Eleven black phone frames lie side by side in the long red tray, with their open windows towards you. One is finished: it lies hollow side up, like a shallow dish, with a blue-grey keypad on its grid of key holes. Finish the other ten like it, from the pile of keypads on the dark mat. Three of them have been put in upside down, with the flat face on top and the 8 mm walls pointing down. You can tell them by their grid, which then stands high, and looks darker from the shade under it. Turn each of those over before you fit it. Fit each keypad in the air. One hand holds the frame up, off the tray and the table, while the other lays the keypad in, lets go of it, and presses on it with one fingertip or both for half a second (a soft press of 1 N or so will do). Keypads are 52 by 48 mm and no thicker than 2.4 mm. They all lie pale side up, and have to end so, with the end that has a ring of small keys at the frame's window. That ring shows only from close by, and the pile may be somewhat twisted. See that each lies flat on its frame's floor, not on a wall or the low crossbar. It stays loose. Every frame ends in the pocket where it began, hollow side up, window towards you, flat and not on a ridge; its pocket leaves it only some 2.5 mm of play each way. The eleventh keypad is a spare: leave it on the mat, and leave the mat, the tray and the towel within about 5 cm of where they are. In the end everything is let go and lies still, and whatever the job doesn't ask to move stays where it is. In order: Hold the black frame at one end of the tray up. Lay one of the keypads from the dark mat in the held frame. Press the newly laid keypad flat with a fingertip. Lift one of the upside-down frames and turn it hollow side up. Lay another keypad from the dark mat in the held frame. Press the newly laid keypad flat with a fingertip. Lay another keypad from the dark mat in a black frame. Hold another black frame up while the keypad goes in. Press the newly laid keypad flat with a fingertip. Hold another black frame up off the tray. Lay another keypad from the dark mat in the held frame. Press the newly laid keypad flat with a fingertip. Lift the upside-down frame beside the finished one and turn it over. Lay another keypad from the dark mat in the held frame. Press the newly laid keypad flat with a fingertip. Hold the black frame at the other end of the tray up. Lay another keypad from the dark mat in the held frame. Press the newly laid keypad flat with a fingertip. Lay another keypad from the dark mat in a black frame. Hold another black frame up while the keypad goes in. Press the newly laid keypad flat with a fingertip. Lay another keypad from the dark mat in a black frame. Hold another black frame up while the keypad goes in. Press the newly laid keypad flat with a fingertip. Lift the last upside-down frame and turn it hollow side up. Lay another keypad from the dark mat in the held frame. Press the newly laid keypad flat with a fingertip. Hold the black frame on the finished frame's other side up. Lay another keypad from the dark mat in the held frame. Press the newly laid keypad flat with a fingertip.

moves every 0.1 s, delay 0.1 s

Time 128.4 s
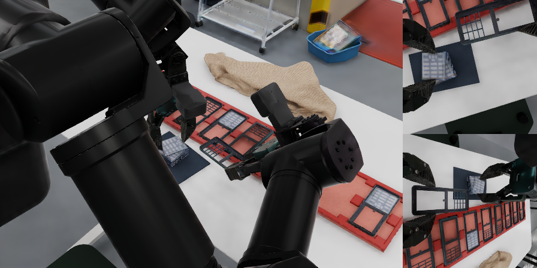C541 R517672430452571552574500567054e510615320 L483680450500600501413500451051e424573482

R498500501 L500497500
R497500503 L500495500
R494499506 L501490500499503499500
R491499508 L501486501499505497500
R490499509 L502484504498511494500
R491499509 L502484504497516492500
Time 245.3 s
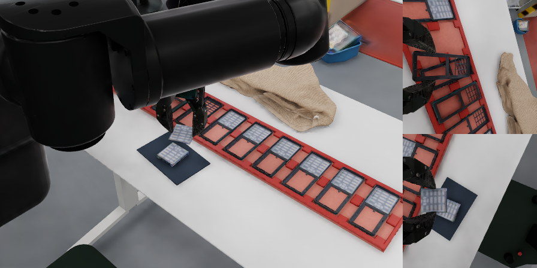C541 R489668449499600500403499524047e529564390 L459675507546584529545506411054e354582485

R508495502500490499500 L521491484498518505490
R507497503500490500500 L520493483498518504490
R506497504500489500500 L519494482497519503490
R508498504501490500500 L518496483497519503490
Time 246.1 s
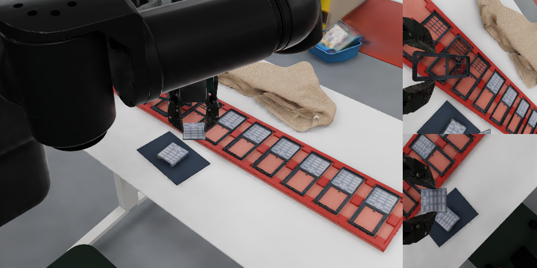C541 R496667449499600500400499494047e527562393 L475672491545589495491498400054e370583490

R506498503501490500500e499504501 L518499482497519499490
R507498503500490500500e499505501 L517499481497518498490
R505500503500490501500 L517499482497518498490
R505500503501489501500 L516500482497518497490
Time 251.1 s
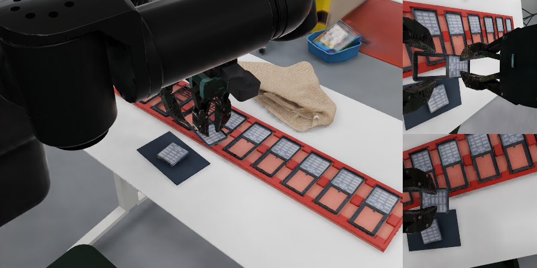C541 R505671452499600500417499445025e525559396 L498672463539571442417500444054e393591488

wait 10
R500497500
R500493500
R500486500 L499500501500499501490
R498481501500501500500 L498501504
R495485501500507500536 L491503512503492505490
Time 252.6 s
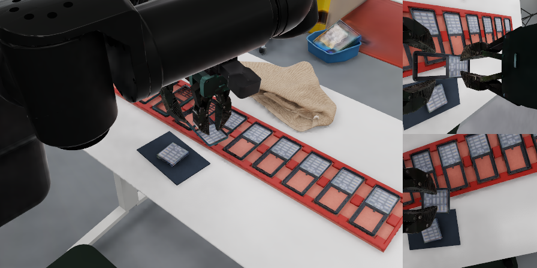C541 R505667452500600499416500445025e525558396 L498671463539571441417499444054e392590488

R492492500500511501536 L485503519505486509490
R490497499500513501528 L481502521505484510490
R490498499500513501511 L481501520505484509490
R489498499500514501500 L480501522505482508490
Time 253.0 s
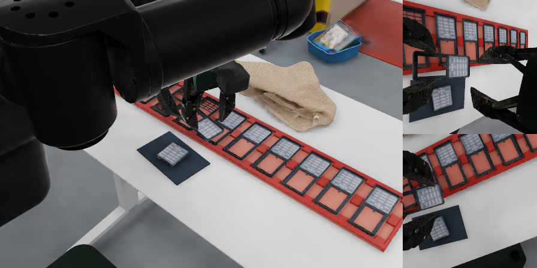C541 R502665451500600500408500460059e525559396 L492672470541579455432493427054e386586490

R490499499500514501500 L481500522505482507490
R490499499500514501500e502498498 L480501522505482507490
R492499498500514501500e502497497 L481501522505482506490
R493498498500513500500 L480501522504481505490
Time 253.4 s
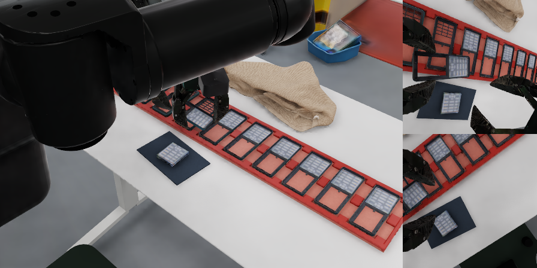C541 R498665451500600500402500480059e526561395 L486671479544585472455494411054e379584491

R492499498500513500500 L479503521504481505490
R491499497500513501500 L478503521504481504490e482508495
R491500497500513501500 L479503520504481503490e481510494
R490502496500513501500 L478504520503480502490
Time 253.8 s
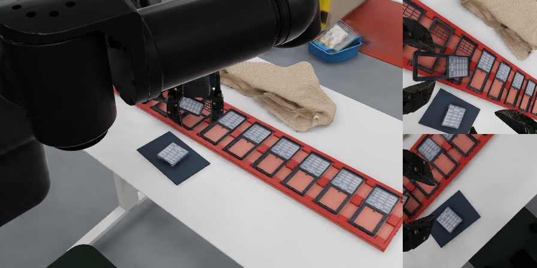C541 R495665451500600501400500500059e527561393 L479671488545588489481498402054e373585490

R489503496499513501500 L478504520503480501490
R490504496499513501500 L477504521503480501490
R489505497500513501500 L477505520503481500490
R489506496500514501500e505514491 L477505521503481499490
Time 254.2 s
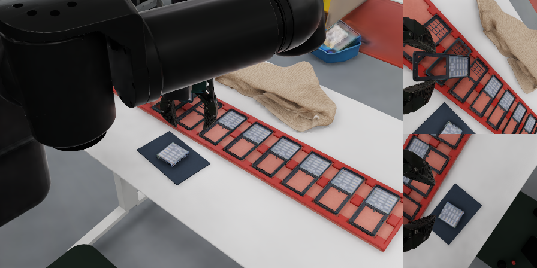C541 R492667450500600501402500519059e529564391 L472671497547588507510502401054e365587487

R489507496499513501500e504515492 L476507520503481498490
R487508497500513501500 L477508520503481497490
R487509498500513501500 L476509519503481497490
R487511496500513502500 L476510519503481497490
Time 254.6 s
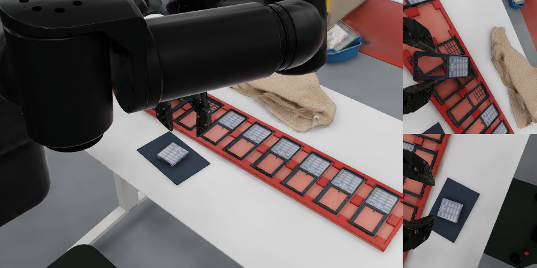C541 R488671449501600501408500539059e530569389 L464672506548584524537505407054e356587484

R489512497500513501500 L476511518503482496490
R488513497500513501500 L476512518503482494490
R488513498500512501500 L476512517502483494490e480504487
R491508497499508501500 L482511509501490498490
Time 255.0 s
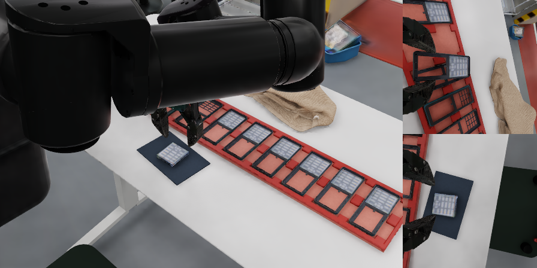C541 R485677449501600501417500556059e530574387 L457674514548578540561504421054e349588480

R493506498499505501500 L485510508502493498490
R494507500500505501500 L487509511502492496490
R494507500500505501500 L484512509501492497490
R495506500500504501500 L486511507501493499490
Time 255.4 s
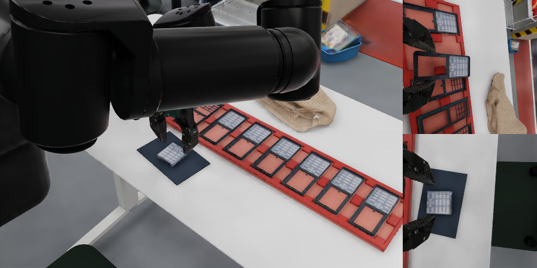C541 R483680448500600500422500562059e529578387 L454676517548574547569501428054e346589478

R496503500 L488509505501495500490
R497503500 L491508504501496499490
R498503501 L491508504501496499490
R498504501 L490510504501497500490
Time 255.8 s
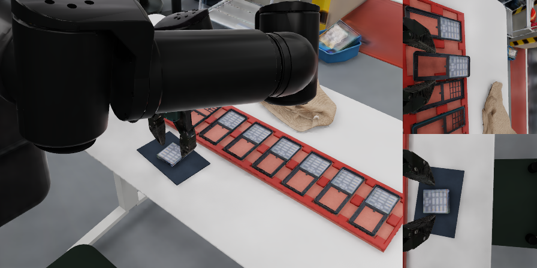C541 R482682448500600500423500563059e528579387 L451677520547572551574499433054e345590476

R499504501501501500500 L491510504501497499490
R499502500 L492509502
R498500499 L494507499
L496505499
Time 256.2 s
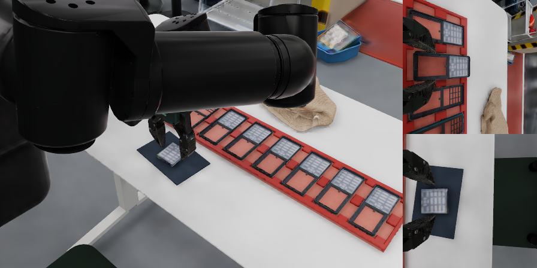C541 R482683448500600501423500564059e528580387 L450679521547571553576499435054e344591475

L496504499
L496504499
L496504499
L497503500
L498502500
hold
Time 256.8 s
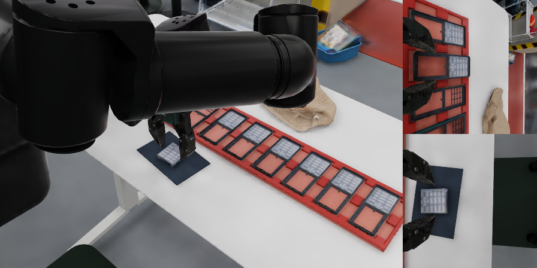C541 R482683448500600501423500564059e528580387 L449680521547571553576499435054e344591475

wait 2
L499503500
L499505500500499501490
L500508499
L502510498
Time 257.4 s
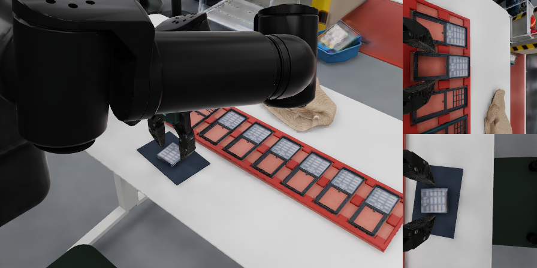C541 R482683448500600501423499564059e528580387 L449682521545571553576500435054e344592475

L501508499
L501505499
hold
hold
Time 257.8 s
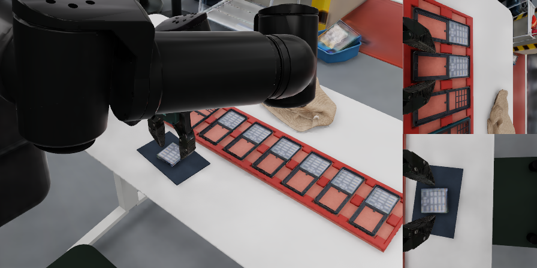C541 R482683448500600501423499564059e528580387 L449684521545571553576500435054e345593475

L501500499499500500514
L501500499499500500514
L501497500500500499512
L502494501500500499505
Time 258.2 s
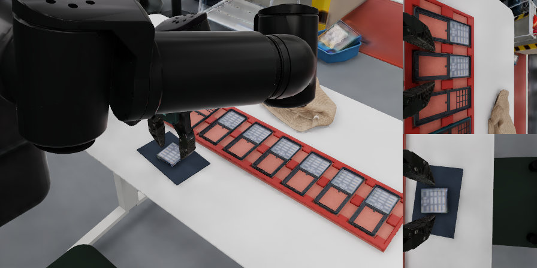C541 R482683448500600501423499564059e528580387 L449684521545572553576500435065e345593475

L500488500
L500481501
L510481496
L519485488
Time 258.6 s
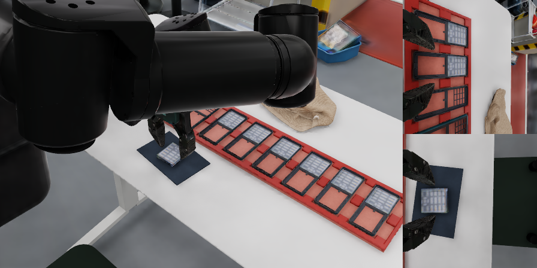C541 R482683448500600501423499564059e528580387 L449679520545572553576500435066e345592475

L527494479
L526499480
L523502482
L518501487
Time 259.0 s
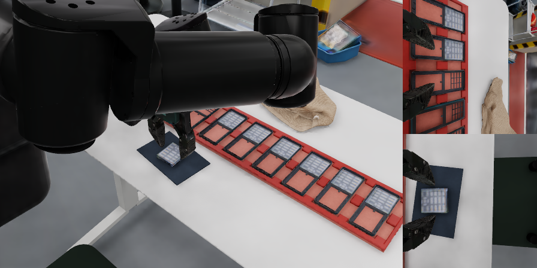C541 R482683448500600501423499564059e528580387 L459678512546572553576499435066e349597475

L511500493
L508503495
L506506497
L506507496
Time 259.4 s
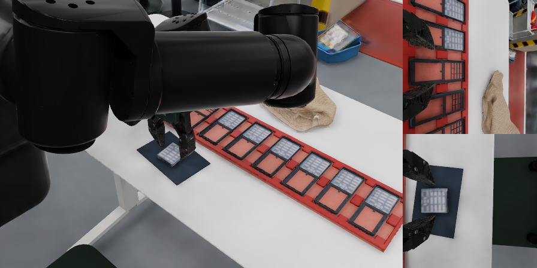C541 R482683448500600501423499564059e528580386 L463680509546572553576499435066e352601474

Re500505497 L504506497e504509494
Re500505497 L504505497e503509494
L502504498
L501504500
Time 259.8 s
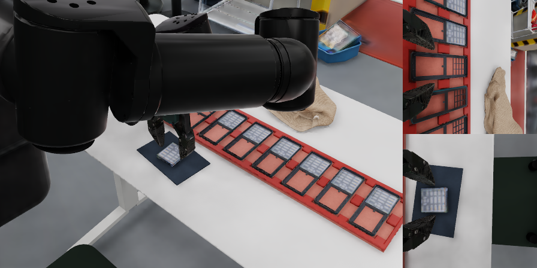C541 R482683448500600501423499564059e528581386 L464682508546572553576499435066e354604472

L500505501
L500506500
L500504499
hold
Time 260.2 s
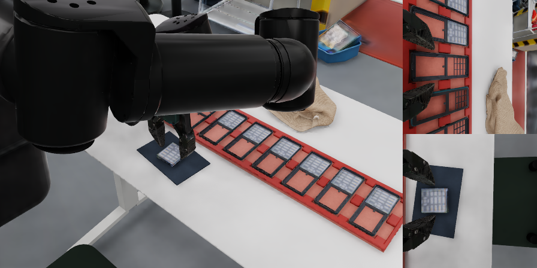C541 R482683448500600501423499564059e528581386 L464684508546571553576499435066e354605472

hold
hold
R500499500500500500483 L500499500
R500499500500500500483 L500498501
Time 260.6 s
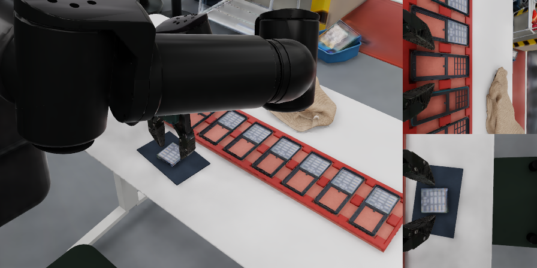C541 R482683448500600501423499564057e528581386 L464684508546572553576499435066e355605472

R500500500500500501486
R499500500500500501494 L499498501
R500499500500500500495 L499498502501500500474
R499497500500500500495 L499499502501500500474
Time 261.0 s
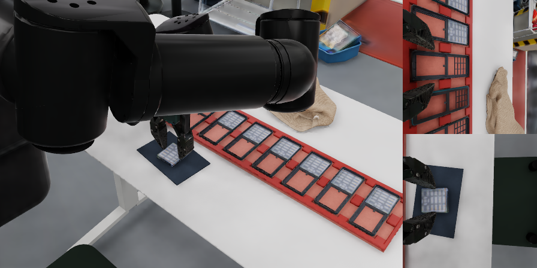C541 R482683448500600501423499564047e528581386 L465683508546571553576499435062e354605472

R499492500500499500495 L500498501500500500479
R501488501500499500505 L499498500500500500487
R504484502500495500500 L500492501500500500487
R506483502500491500500 L500486501500500500487
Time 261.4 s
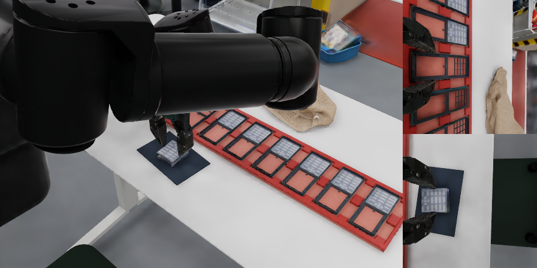C541 R482679448499600500421499561047e529579386 L464683508546572552576499435054e354604473

R508482503500490500500 L503482500500502501490
R509483503500490500500 L505482498500504502490
R509485503501489500500 L509485493499510505490
R509486503501489500500 L511488490498514508490
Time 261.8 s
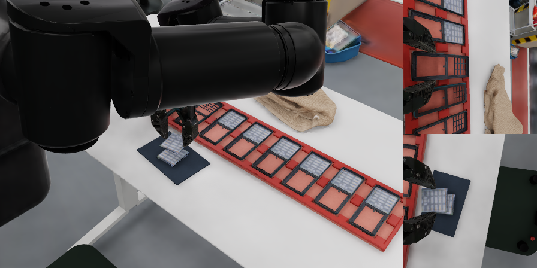C541 R485673448499600500412499548047e530573387 L465678505546575547571501430054e355601475

R510488503501489500500 L514488489498516508490
R510489504500489499500 L515489488498517508490
R510491503500489499500 L515491487498518507490
R509492503501489500500 L515491488498518506490
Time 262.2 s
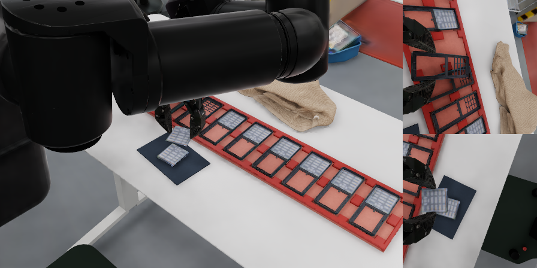C541 R488668449499600500406499533047e530569388 L470675499546582533551505414054e361597480

R510494502500489500500 L514493488498518506490
R509495502500489499500 L515494488497518505490
R509497503500489499500 L514494489497518504490
R508498502500489500500 L513495489498518504490
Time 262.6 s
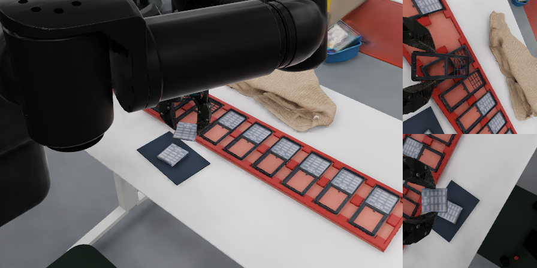C541 R491667449499600500401499517047e529566390 L476673493546587515526503403054e369595485

R509499502500489500500 L514496488498518503490e519496506
R509499502500489500500 L514497487498519502490
R508498503501489499500 L513497488498519501490
R508498503501489499500 L513498488498519500490
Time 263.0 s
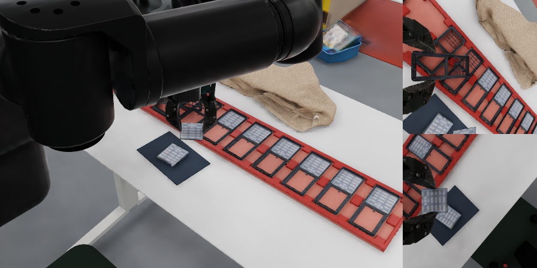C541 R494667450499600500400499501047e528565392 L481672486545589499498499400054e375592487

R507499503500489500500 L513499487497519499490
R508499503500489500500 L512499487497519499490
R508498503500489500500 L512500488498518498490
R508498503500489500500 L513500487498518497490
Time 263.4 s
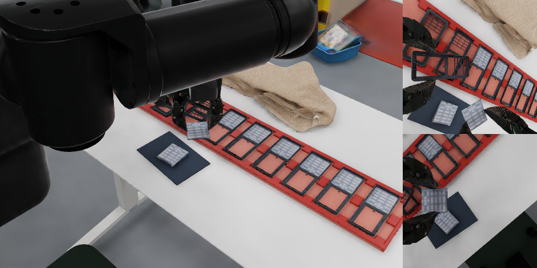C541 R497667450499600500401499484047e527564393 L486672480545588482471495404054e380588489

R508498503501489500500e499501501 L512501486497519497490
R507498502501489500500 L512500487497519496490
R505500500500489500500 L512500488497518495490
R506500501500489500500 L511501488497517494490
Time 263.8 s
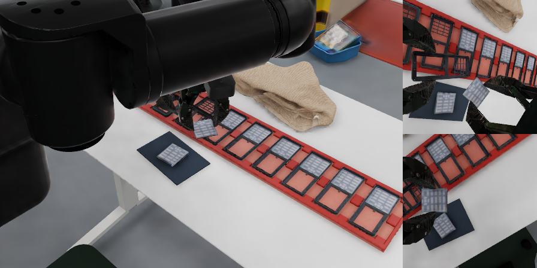C541 R501666451499600501405499469047e527564394 L491672473542584465446493416054e384587490

R506499501500488500500 L511501488496517493490
R506498501500489500500e499485503 L510502489496515494490
R504498500500493499500e499484503 L507503493498509496490
R507499499500495498500 L505503493499508497490e505509495
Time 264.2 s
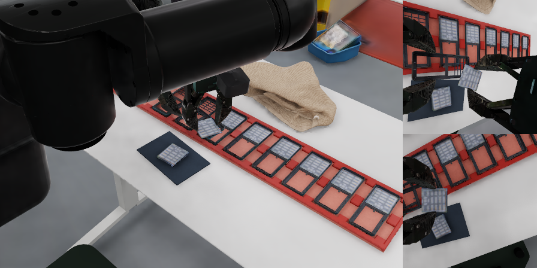C541 R503666452499600501410499456047e527561394 L495671468541578453429494429054e388589489

R505501499499495500500 L504502492498508496490
R505500500499495500500 L506501492498507495490
R505500500500495499500 L504501494498507496490
R502500500500496499500 L504501495499505498490
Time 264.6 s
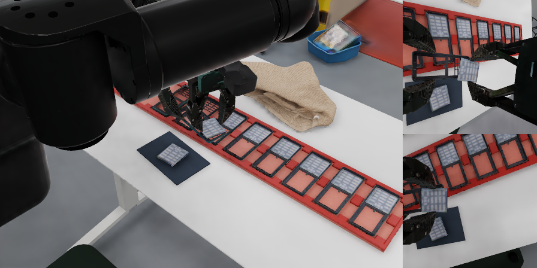C541 R504666452499600500414499449047e526559395 L497671465540574446422497438054e390591488

R503500499500496500500 L504502496499504498490
R504499500500496500500 L504501494498506497490
R504499499500497499500 L503502495499505497490
R502500499 L501502498
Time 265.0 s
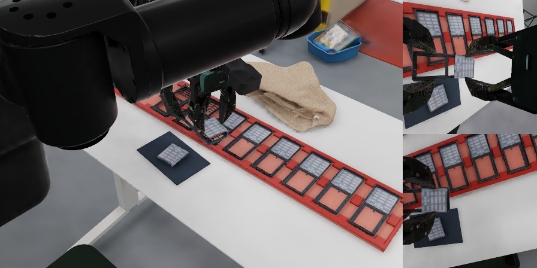C541 R505666452499600500416499445047e527558394 L498671464539571442418499443054e392593487

hold
hold
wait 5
R500502501
R499505501
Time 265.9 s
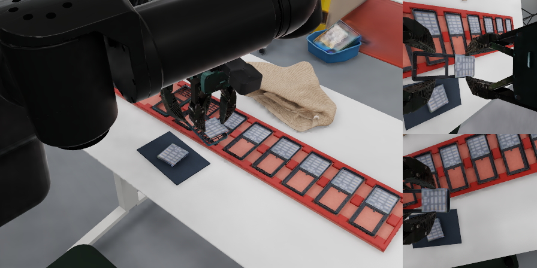C541 R505666452499600500417500445047e526558394 L498671463539571442417500444054e392593487

R497509501500500501500
R496511501
R497508500
R497505500
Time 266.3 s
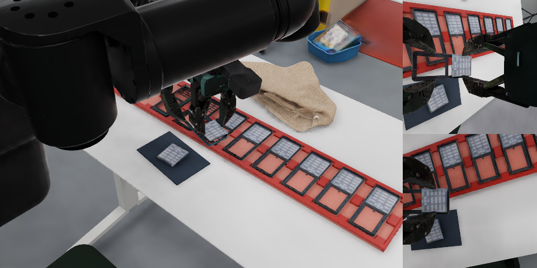C541 R505669452499600500417499445047e526559395 L498671463539571442417500444054e392593487

R499504500
R499503500
hold
hold
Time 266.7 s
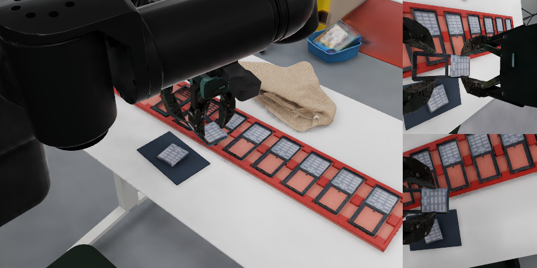C541 R505670452499600500417499445047e526560395 L498671463539571442417500444054e392593487

hold
R499500500500499501514
R499500500500499500508
R501497500500500500505
R500495500
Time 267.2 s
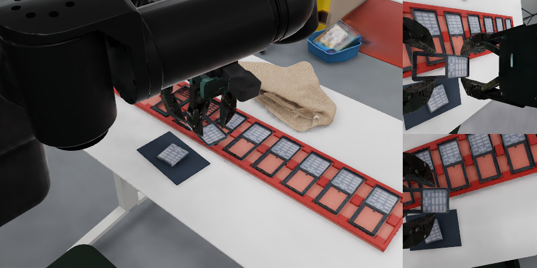C541 R504670452498600500417499444055e526560395 L498671463539571442417500444054e392593487

R500496501501500500470
R500498501501500500470
R499502500500500500476
R499504500500500500491
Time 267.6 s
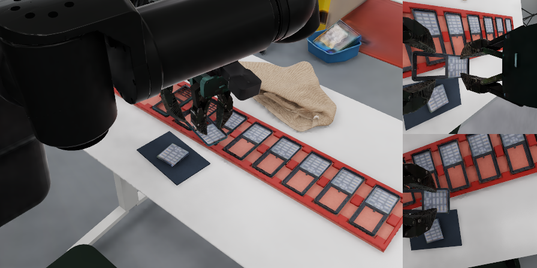C541 R505669452499600501417499445027e526559395 L498671463539571442417500444054e392593487

R499505500
R500504500
R500502500
hold
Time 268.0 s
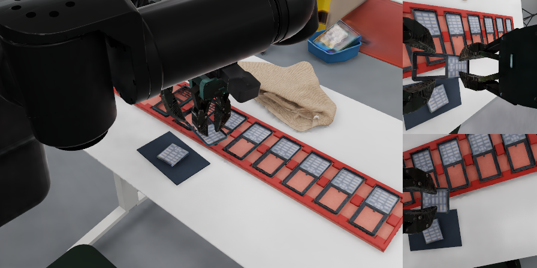C541 R504671452498600501417499445025e526560395 L498672463539571442417500444054e392593487

hold
hold
hold
R500501500
hold
R500501500
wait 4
R501497500
R501493500
R500485500 L500500501500499501490
R499479501500500502500 L499501502
R496479505503498505540 L495500508502493505490
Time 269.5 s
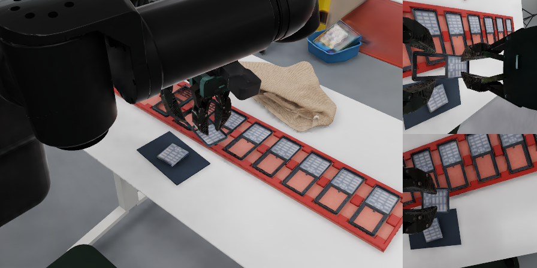C541 R504667452497600500417498444025e527558394 L498671463539571442418499443054e391592487

R495482507504497506540 L491501514504486508490
R493485506505497508539 L488499516505484508490
R492485508505497508521 L487499515505484508490
R494486506505497508509 L488498515505483508490
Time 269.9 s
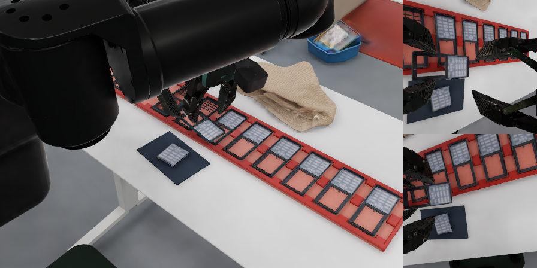C541 R502662454487599506420493441069e530555389 L494672469541579455433494426054e387590489

R492485507506497508500 L488498515505482507490
R493485506505497508500 L488498515504482506490
R492485507505497508500 L487500515504482505490
R493485507506497508500 L486501515504482505490
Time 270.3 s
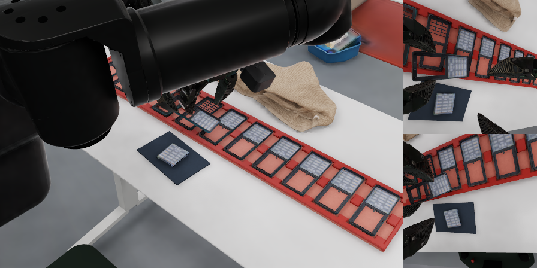C541 R498657457475596512424487436072e534554384 L490672476544586473456494411054e383589489

R493486506506497508500 L486501514503481504490
R493486507506497508500 L487500515503481503490e488515493
R492485507506498508500 L485501514503481502490e489518491
R492486506505498508500 L487501513503481501490
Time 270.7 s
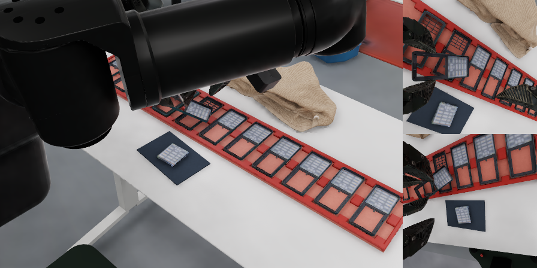C541 R495652459463591518428484432072e537554378 L485672483545589490482498402054e379592487

R492486506505497508500 L486502513503481501490
R492486506506497508500 L486502515503480500490
R493486506506498508500 L486503512503481499490
R492487505506498508500 L486504512503481498490
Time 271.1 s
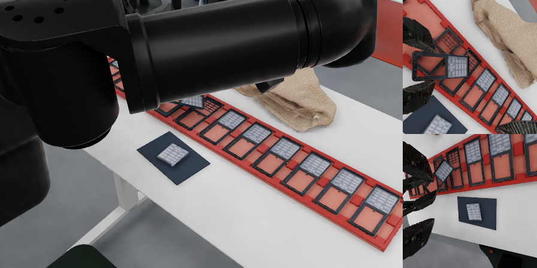C541 R492647461452585523433481428072e539555374 L479671490546588508511504401054e373599483

R492487506507498508500 L486505512502481497490
R492487506506497508500 L486506513502481496490
R492486506506497508500 L484507514503481496490
R494486507507498508500 L484508513502481495490
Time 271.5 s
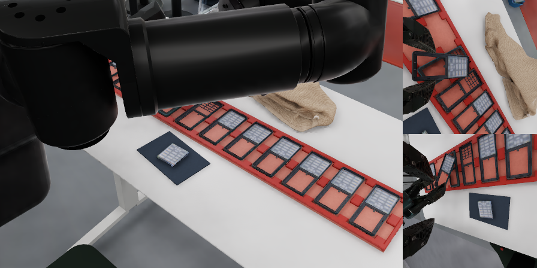C541 R488642463441576527439480423072e540558370 L475672497547584525538507408054e366605477

R494486506506499508500 L484510513502482494490
R494487506506499507500 L483511514503482494490
R493486507506498507500 L483511512503483494490
R496491504504499505500 L488508506501490496490
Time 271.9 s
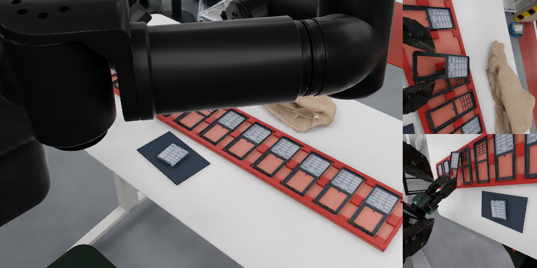C541 R485638465433567532443481420072e541561367 L470674503547578541561505421054e359608470

R498492504504500504500 L490508505501493497490
R497492503504499504500 L492506508502492496490
R497492503503499503500 L490509505501492496490
R498493503503500503500 L492508504501493497490
